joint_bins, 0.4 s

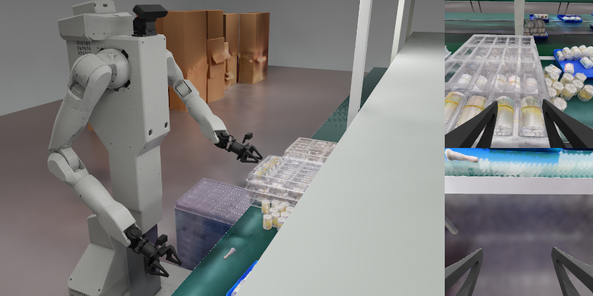R joints 31 -5 0 82 -5 16 -2, 349 -262 -49, 92 -3 -39, -3 -100 1, 89. L joints -28 58 -16 -113 51 -9 -27, 461 368 209, 94 -1 -33, -1 -100 1, 57. Torso joints -179. Base. Camera 1114 -1404 955, -41 85 -34, 90 43 0

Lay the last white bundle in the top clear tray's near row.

128 128 128 128 128 128 128 253 96 156 156 110 156 135 125 174 128 128 128 128
